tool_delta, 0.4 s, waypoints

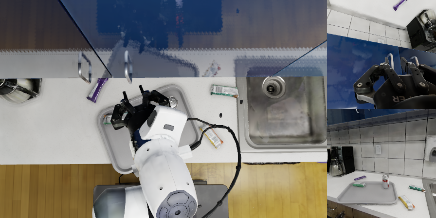R -67 748 130, -27 69 67, -93 -1 -36, 38. Camera 1414, 1 99 12, 100 -1 0

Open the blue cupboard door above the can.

R473500524501500501501
